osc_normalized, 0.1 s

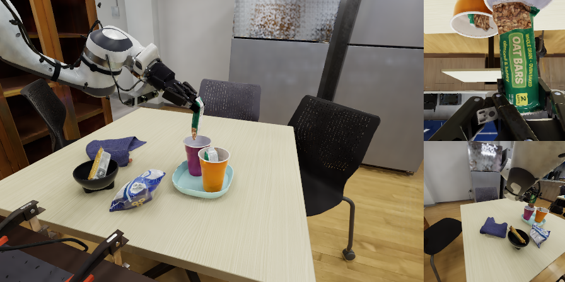R 608 -99 238, 0 -86 -51, 100 1 -2, 40. Camera 6 -339 436, 86 28 -43, 32 -95 4

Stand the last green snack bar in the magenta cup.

[0.002, 0.001, -0.079, 0.000, 0.000, 0.000, 0.97]
